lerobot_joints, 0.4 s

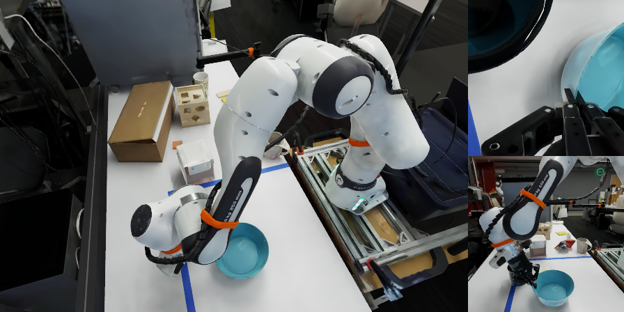R joints -6 37 14 -108 -4 119 -76, 508 87 62, -42 2 -91, -91 5 42, 4. Camera 529 366 871, -18 -62 -76, -96 28 0
{"j1.pos": -5.5, "j2.pos": 36.7, "j3.pos": 14.1, "j4.pos": -107.6, "j5.pos": -4.3, "j6.pos": 119.4, "j7.pos": -76.3, "grip.pos": 4}

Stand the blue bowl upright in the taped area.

{"j1.pos": -5.2, "j2.pos": 37.5, "j3.pos": 14.2, "j4.pos": -106.7, "j5.pos": -4.3, "j6.pos": 119.9, "j7.pos": -75.9, "grip.pos": 34}
